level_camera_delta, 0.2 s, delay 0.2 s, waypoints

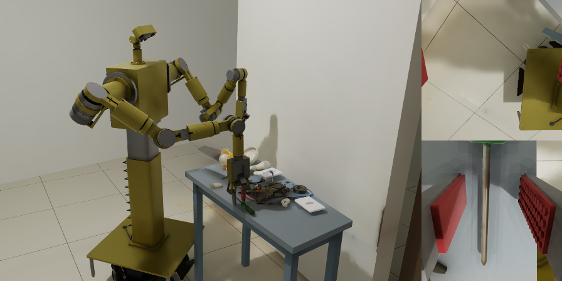R 126 852 1562, 4 100 2, -90 4 -44, 38. L 173 744 2172, -2 100 -1, -34 -2 -94, 83. Camera 873, 0 34 94, 100 0 0

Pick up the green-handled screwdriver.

R521500462503504493502 L500500500
